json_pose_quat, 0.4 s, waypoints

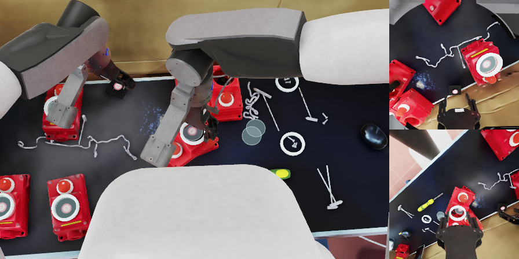R 373 -7 121, -2 0 -100, 59 81 -2, 52. L 533 158 49, 18 -10 -98, 51 86 1, 61. Camera 8 20 991, 39 -3 -92, -7 -100 0
{"right": {"position": [0.373, -0.007, 0.121], "rotation": [0.010, -0.309, -0.951, 0.006], "gripper": 0.052}, "left": {"position": [0.533, 0.158, 0.049], "rotation": [0.100, 0.263, 0.959, -0.024], "gripper": 0.061}}

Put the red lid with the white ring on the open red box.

{"right": {"position": [0.392, -0.013, 0.123], "rotation": [0.000, -0.322, -0.947, 0.007], "gripper": 0.040}, "left": {"gripper": 0.059}}
